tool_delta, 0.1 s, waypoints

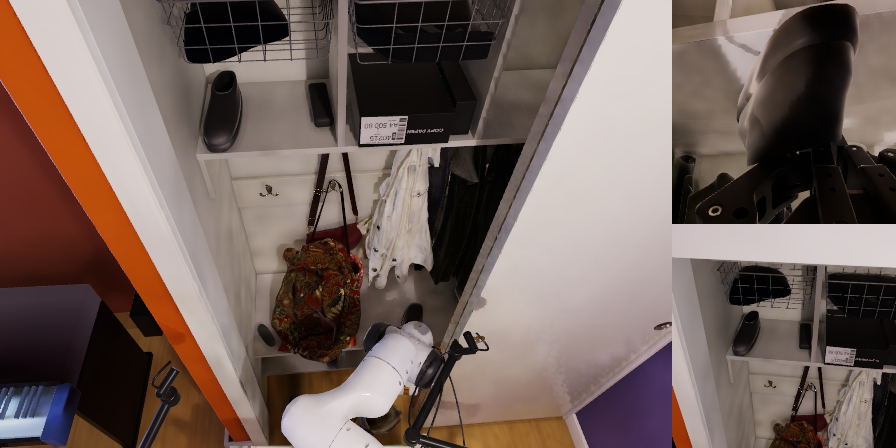R 271 1636 813, 9 70 71, -99 0 13, 7. Camera 1720, 0 77 64, 100 0 0

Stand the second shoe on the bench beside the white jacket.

R501502500500501501494
